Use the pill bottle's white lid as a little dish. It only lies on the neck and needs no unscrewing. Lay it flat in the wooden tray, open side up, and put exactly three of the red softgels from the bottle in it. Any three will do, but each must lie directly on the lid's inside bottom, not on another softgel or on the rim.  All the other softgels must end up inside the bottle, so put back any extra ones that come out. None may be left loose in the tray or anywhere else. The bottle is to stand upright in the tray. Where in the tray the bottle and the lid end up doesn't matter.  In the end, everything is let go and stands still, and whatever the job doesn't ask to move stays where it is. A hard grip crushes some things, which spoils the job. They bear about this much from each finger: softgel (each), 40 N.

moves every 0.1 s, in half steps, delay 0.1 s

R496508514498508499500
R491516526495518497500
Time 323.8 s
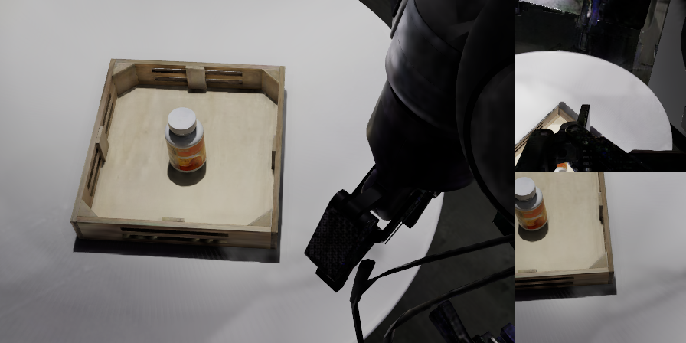C556 R520611303483598488429479433087e606546219

R479538558490540493500
R469556588485560490500
R456578621476582490500
R444590643470596490500
R434596659466604497500
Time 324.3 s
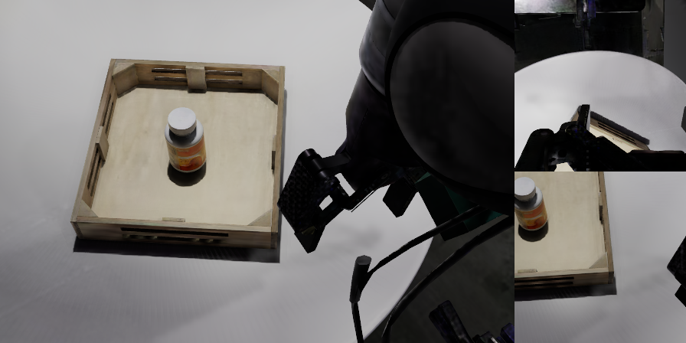C556 R516623319481597486407478471087e595540231

R428598667463606502500
R427596665458606514500
R429592662455606524500
R435586656450600535500
R441578655448596542500
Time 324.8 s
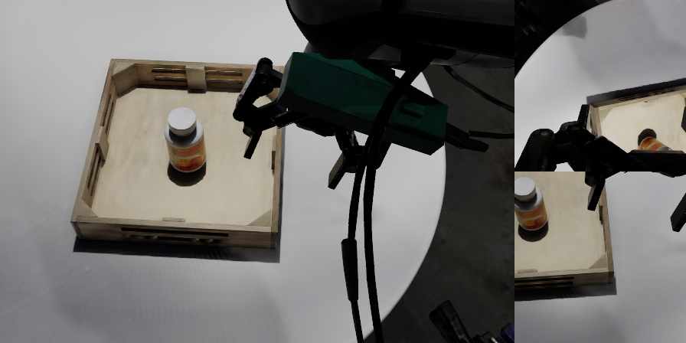C556 R504642346457588480415468541087e576536259

R447572649444586550500
R450566644443580554500
R452562637440568559500
R453558630438558566500
R456556627437546570500
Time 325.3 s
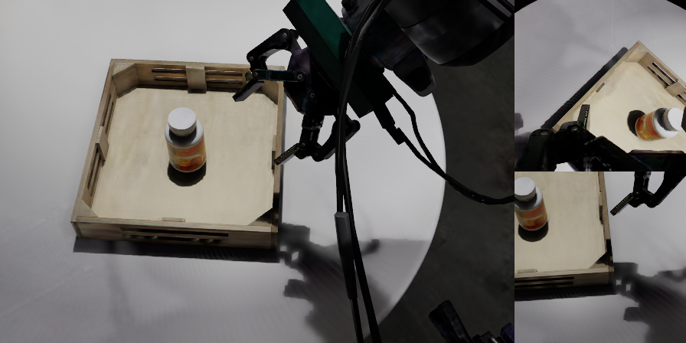C556 R496654366423561481455470584087e568544285

R460556626438540572500
R464552619443530569500
R465548608446524564500
R467532587456516550500
R470516569466510539500
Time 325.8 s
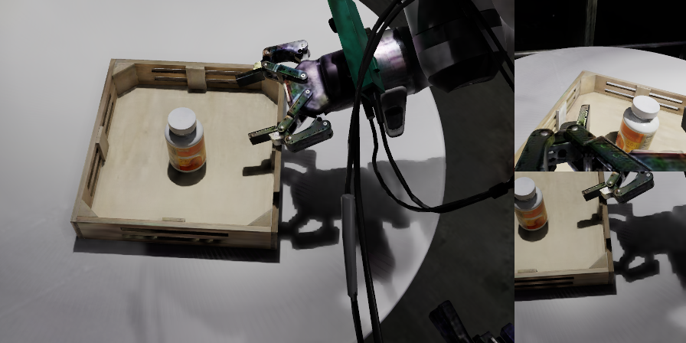C556 R491667384402516484483495598087e566563313

R477496548480506525500
R483480534489504514500
R488472522494502508500
R492470517495502506500
R496474514495502506500
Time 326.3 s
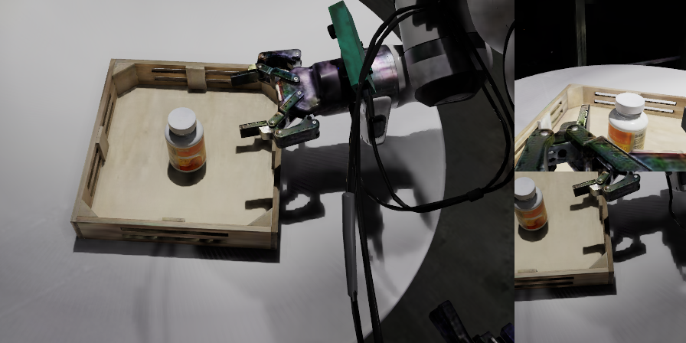C556 R489668388402509484484499599087e567573320

R497478511495502506500
R498482509497504505500
R500488506
R501494502
hold
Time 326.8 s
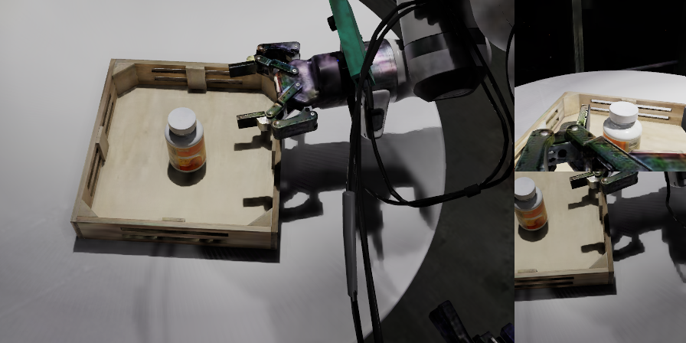C556 R488666390401506486486500599087e568573320

hold
hold
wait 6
R493506496500500500483
R486512496500500500483
R467526493500500500483
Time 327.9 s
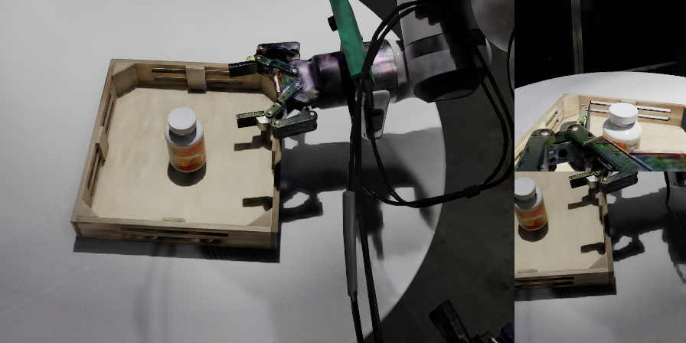C556 R487666389401505486486501599071e567573320

R450542492
R431556493
R417568493
R417562495505498496500
R423552500508498498500
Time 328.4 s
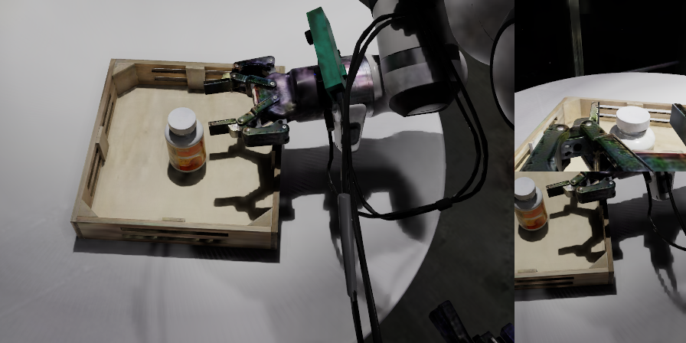C556 R478671386401505486486504599070e565575321

R442538509508498498500
R458528514510498497500
R476524517510500497500
R484522517508500498500
R488522516508500500500
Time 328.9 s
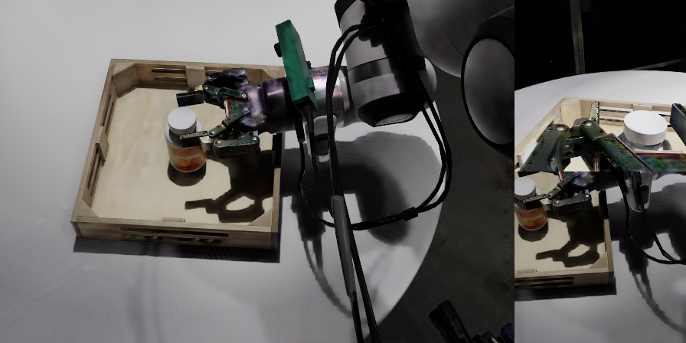C556 R471673385401505486486504599070e561577322

R488522516508500500500
R487522514508498500500
R489522514508498498500
R489522512506498498500
R492518507
R495510504
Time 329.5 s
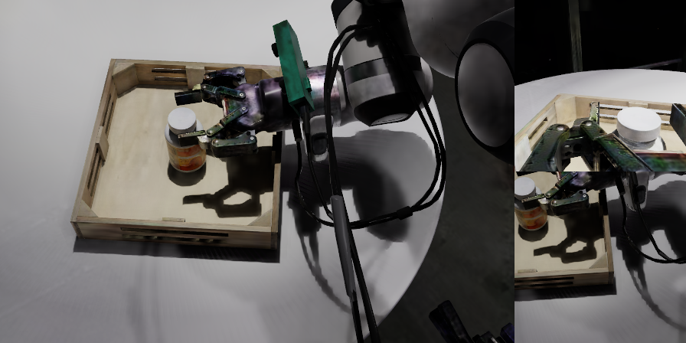C556 R470675386401506486486501599070e560579322

R501504502
hold
R504496499
R506496498
R505496496
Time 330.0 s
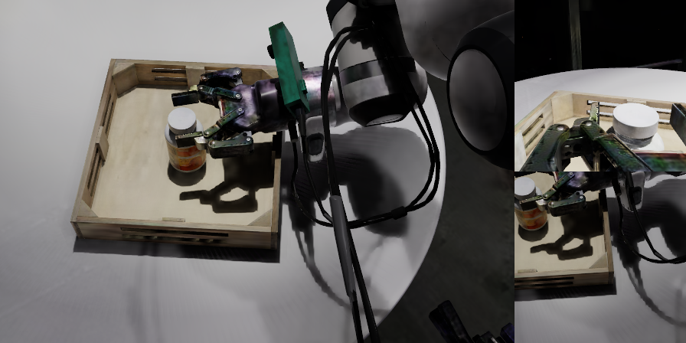C556 R469676387401506486486500599070e560581323

R505496496
R503496495
R503496495
R502496493
R502496493
R502496493500500500460
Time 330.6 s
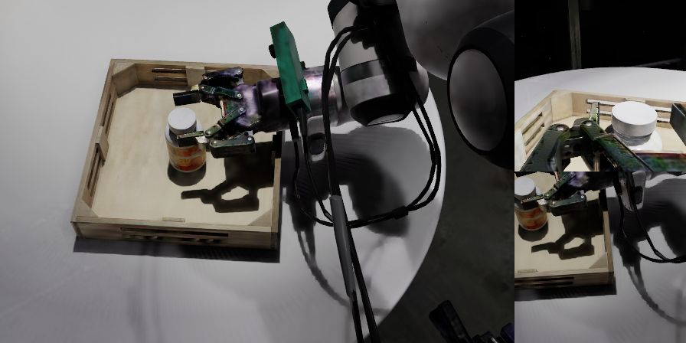C556 R469676387401506486486500599070e560581323

R502494493500500500460
R502496493500500500460
R502496493500500500460
R502498493500500500460
R503500495500500500460
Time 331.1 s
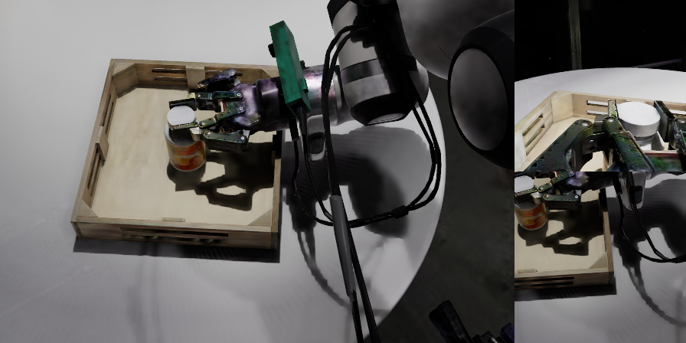C556 R469675387401506486486500599040e560580323

R501494498500500500460
R502490499
R500478500501500498490
R502470499503498497490
R507466504510496485490
